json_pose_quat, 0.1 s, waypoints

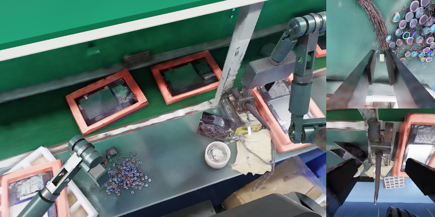R 430 -409 235, 2 1 -100, 2 -100 -1, 80. L 387 213 17, -2 6 -100, -87 -48 -1, 17. Camera 63 51 950, 48 -16 -86, -31 -95 0
{"right": {"position": [0.430, -0.409, 0.235], "rotation": [0.006, -1.000, -0.011, -0.012], "gripper": 0.080}, "left": {"position": [0.387, 0.213, 0.017], "rotation": [0.020, -0.861, 0.507, 0.025], "gripper": 0.017}}

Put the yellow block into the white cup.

{"left": {"position": [0.387, 0.213, 0.015], "rotation": [0.021, -0.861, 0.507, 0.030], "gripper": 0.015}}
